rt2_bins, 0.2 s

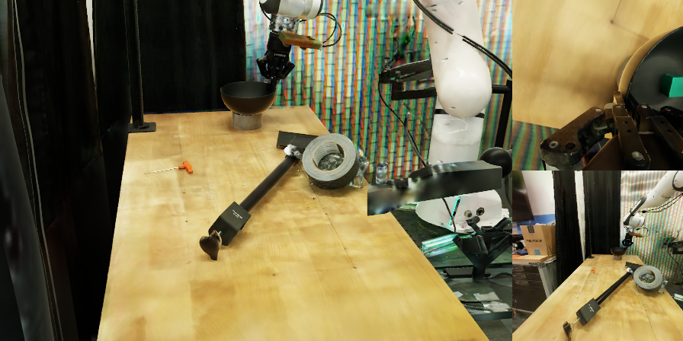R 388 -490 111, 19 9 -98, 87 44 21, 4. Camera 575 1224 594, -7 -91 -41, -100 8 0

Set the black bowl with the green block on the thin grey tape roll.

0 128 128 128 128 128 128 246
